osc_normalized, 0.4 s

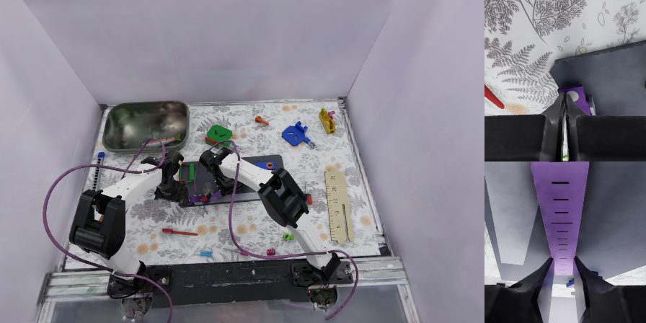R 339 -52 22, 8 -19 -98, 92 39 0, 24. L 270 168 33, -3 0 -100, 97 -24 -3, 0. Camera -81 -27 966, 48 -3 -88, -4 -100 1

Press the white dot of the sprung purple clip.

[-0.004, 0.015, 0.002, 0.000, 0.000, 0.000, 1.00, 0.000, 0.000, 0.000, 0.000, 0.000, 0.000, 1.00]
